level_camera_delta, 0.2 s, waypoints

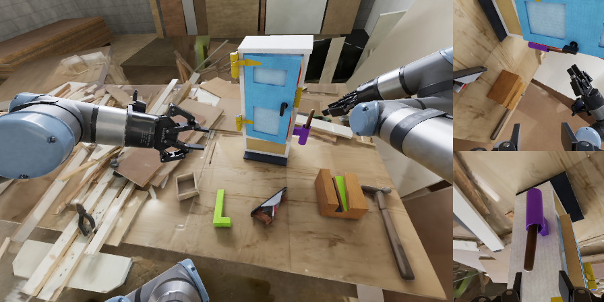R 316 420 541, -47 71 52, -73 2 -68, 41. L -95 316 334, 82 52 26, 38 -82 42, 45. Camera 734, -8 74 67, 99 10 0

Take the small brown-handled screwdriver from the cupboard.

R499502504499502502499 L500500500500500500501
